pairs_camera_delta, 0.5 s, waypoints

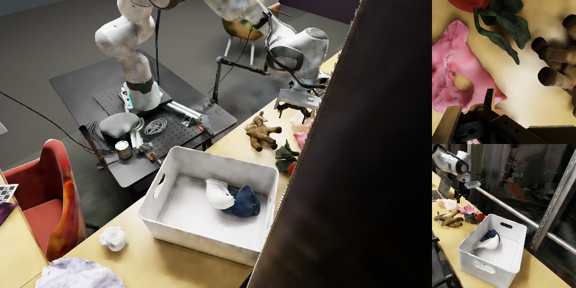R 299 -95 976, 1 67 74, -92 -29 27, 86. Camera 827, 0 -67 -74

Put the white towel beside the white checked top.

position x=-179 y=+83 z=-106 rotation rx=-0.2 ry=-4.8 rz=-5.9 grip=-1
